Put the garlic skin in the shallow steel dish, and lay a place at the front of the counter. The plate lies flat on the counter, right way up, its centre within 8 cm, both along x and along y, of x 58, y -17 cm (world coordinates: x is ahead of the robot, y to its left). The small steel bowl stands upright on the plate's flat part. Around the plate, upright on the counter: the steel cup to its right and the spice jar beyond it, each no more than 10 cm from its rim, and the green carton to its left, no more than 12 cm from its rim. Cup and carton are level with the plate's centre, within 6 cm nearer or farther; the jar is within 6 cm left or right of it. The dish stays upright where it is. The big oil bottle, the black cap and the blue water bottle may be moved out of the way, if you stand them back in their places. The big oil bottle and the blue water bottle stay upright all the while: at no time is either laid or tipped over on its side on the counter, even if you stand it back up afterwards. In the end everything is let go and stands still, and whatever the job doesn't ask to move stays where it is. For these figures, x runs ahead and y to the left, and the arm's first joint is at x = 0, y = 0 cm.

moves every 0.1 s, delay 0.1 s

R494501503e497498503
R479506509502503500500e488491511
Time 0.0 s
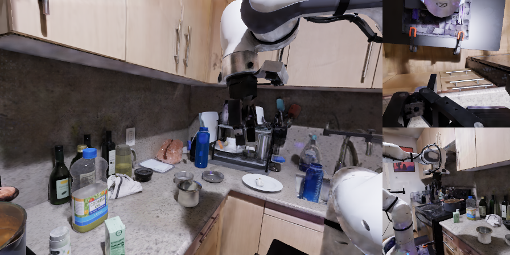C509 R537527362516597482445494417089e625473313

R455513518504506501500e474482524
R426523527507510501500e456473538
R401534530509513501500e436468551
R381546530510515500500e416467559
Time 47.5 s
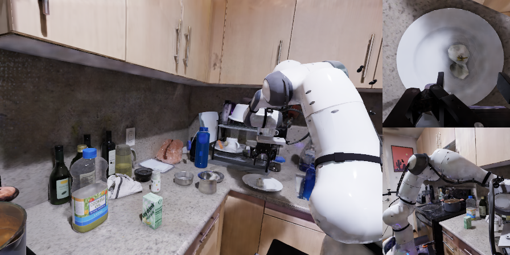C509 R604588498501600499401501513072e579483388

R508549501501489500500
R506543501502491500500
R504541502502494501500
R502538502502496501500
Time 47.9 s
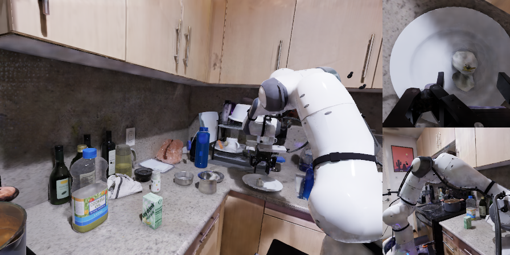C509 R606601498501600498400502504072e579488393

R501538502502497501500
R500539502503498501500
R500529502503499501460
R500517502503499501460
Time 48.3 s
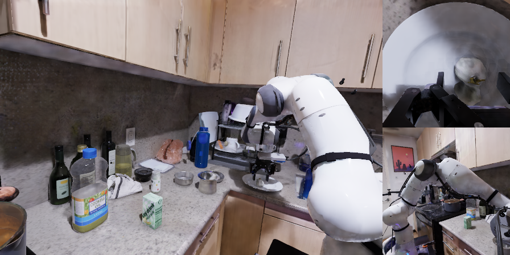C509 R606610498501600498400502502070e578491396

R500507501502499501460
R499501502503499502460
R499499502503499502460
R499500502503500502462
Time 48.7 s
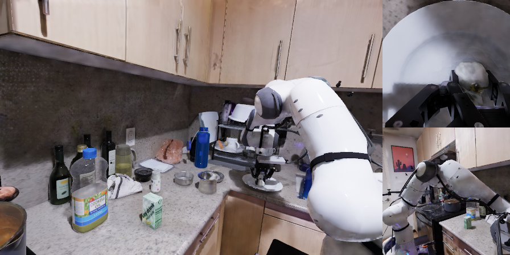C509 R607614498502600498400502501038e578493397

R499500500502500502463
R499500498501500501463
R498500497
R498500496
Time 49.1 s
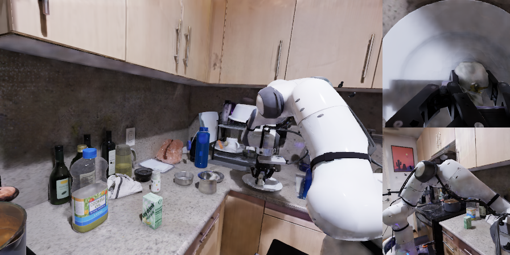C509 R607614500500600500400500501038e579492397

R498500496
R499500496
R500489497
R501478498
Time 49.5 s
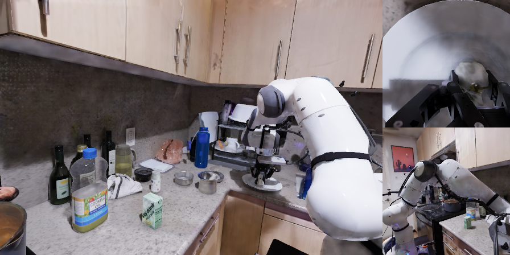C509 R606613499500600500400500501038e580491396

R501460499
R501446498
R502443496
R503446496
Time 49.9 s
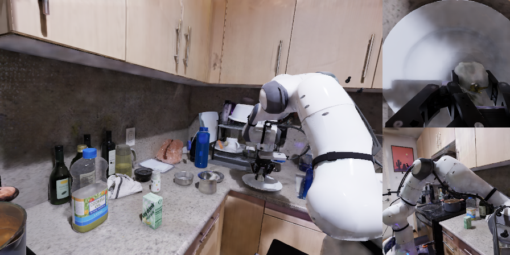C509 R606603500499600502400499499038e581487393

R503463496498502498490
R503479497497502498490
R503491498497503497490
R504497498497503497490
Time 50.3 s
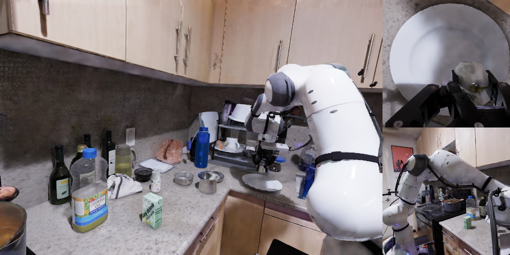C509 R605594499497600502400497499038e582483389

R504498499497503496490
R504498499497503496490
R504498500498502497490
R503498502
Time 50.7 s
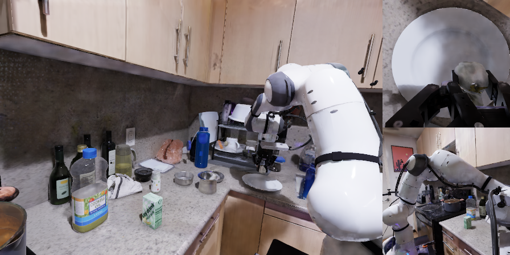C509 R606594498499600501400499500038e582483389

R503499504
R502500504
R502501504
R501502503
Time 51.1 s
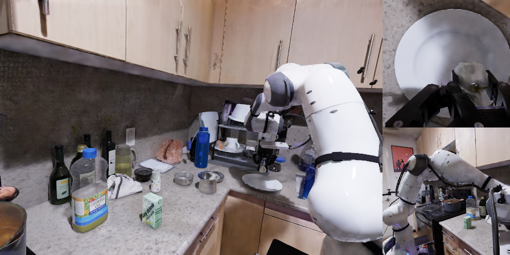C509 R606593498500600500400500501038e581483389

R500502502
R500501501
hold
hold
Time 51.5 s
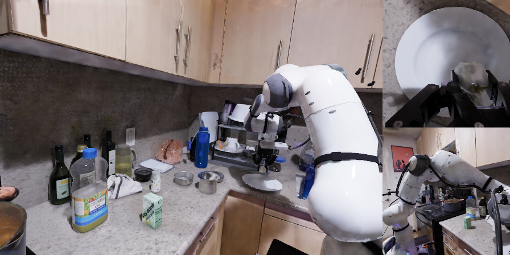C509 R606594499501600500400501501038e581484390

hold
R485500502500498500490
R471500504500495500490
R457501507500493500490
R449502508500492500490
R448503508500491500490
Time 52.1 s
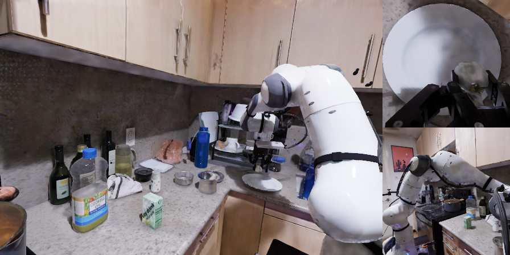C509 R599593500501600500400501497038e579484389

R464503506500494500490
R466502506500494500490
R465502507500493500490
R458502508500492500490
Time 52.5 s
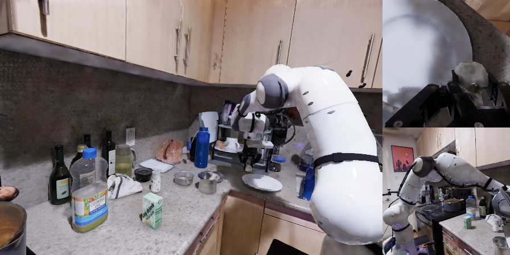C509 R585594502500600500401500489038e575485390

R465502506500494500490
R463503507500494500490
R462503507500493500490
R457503508500492500490
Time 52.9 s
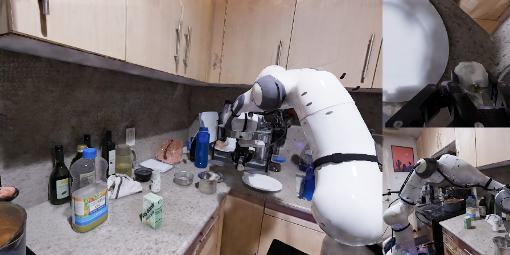C509 R575594503500600500402500483038e572487390

R466502507500494500490
R464502508500494499490
R462502508500493499490
R456503509500492500490
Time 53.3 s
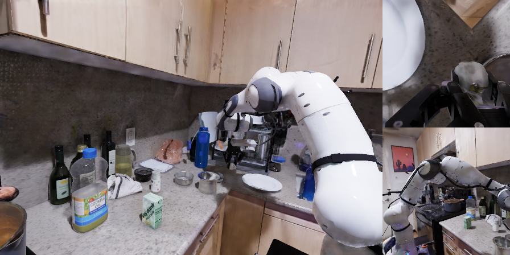C509 R564595505500600500403500476038e569489391

R465503508500494500490
R464507508500494500490
R463510509500494500490
R463511509500494500490
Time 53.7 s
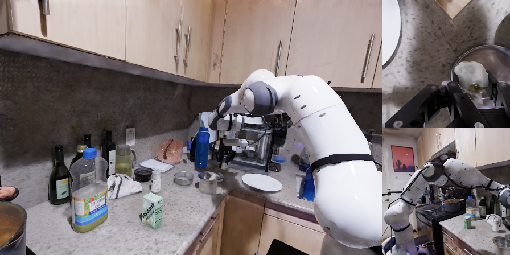C509 R552595506500600500405500469038e566492393

R468521508500495500490
R476529507500496499490
R485527506
R492527506
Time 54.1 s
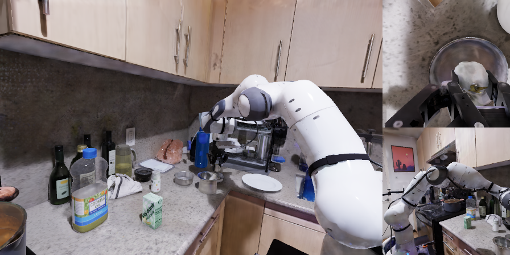C509 R543601507501600499407500465038e563496395

R495523507
R496521507
R496518506
R496514506502500502490
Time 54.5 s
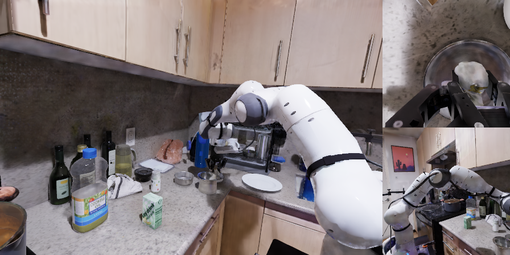C509 R543609507503600498407502464038e561500397

R496512506502500502490
R495510506502500503490
R495510506502500503490
R495511506502500503490
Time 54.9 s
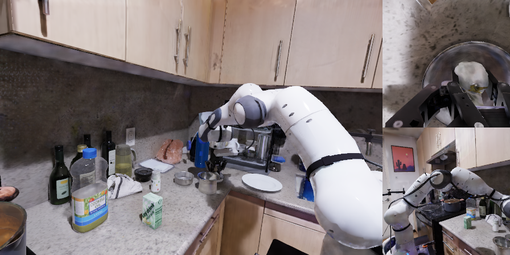C509 R543611507503600498407502463038e561502398

R495512506502500503490
R495509506502500503523
R495506506502500503523
R495503506503500504523
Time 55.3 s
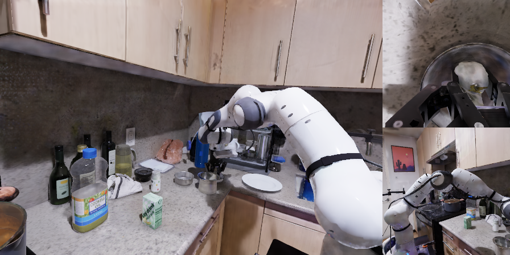C509 R543614507504600498407503463042e560503399

R495501506503500504515
R496501505502500504506
R497502502501500503500
R498501501
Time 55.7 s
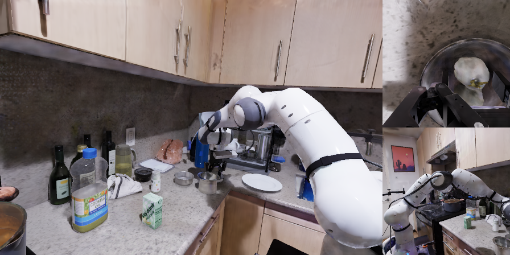C509 R542614508502600499407502464061e561503399

hold
hold
hold
hold
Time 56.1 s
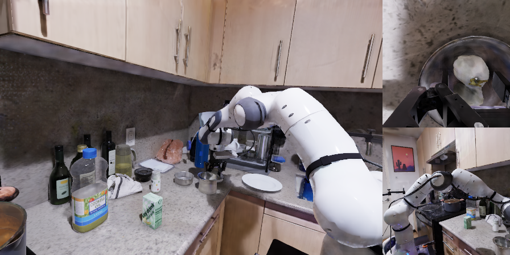C509 R542614509501600500407500464061e561503399

hold
hold
R501484499
R501469499
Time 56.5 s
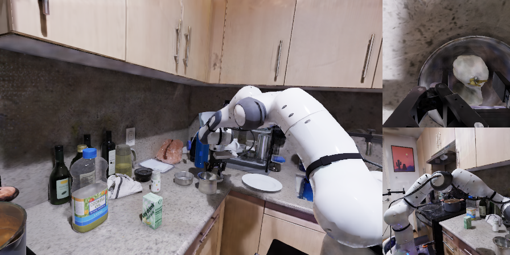C509 R542614509500600500407500463061e562502399

R501446498
R502427497
R509418488499498496500
R516418480500496492500
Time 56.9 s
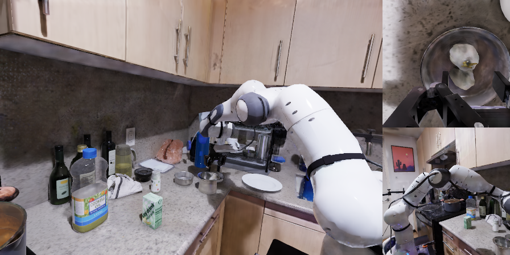C509 R541599510498600501407499463061e563497396

R524438469501492487500
R529458458502490484500
R530477454501490484500
R533486450503489484500
